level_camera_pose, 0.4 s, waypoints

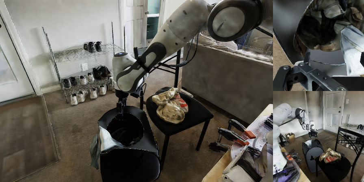R -77 576 662, -1 100 2, -17 2 -99, 88. Camera 470, 0 55 83, 100 -1 0
R481644416499600502483502401088

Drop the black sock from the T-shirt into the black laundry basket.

R485639413501600501484501401087
